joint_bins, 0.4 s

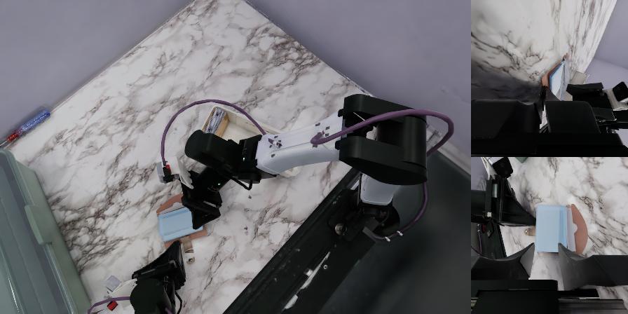R joints 33 106 52 10 -41 3, 282 9 42, 10 85 -52, 76 -40 -51, 50. L joints -36 85 16 31 -5 -94, 262 98 17, 69 -37 -62, 54 -30 78, 0. Camera 149 3 752, 21 -22 -95, -72 -69 0

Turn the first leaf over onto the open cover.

128 128 128 127 129 128 133 128 138 135 132 127 127 0
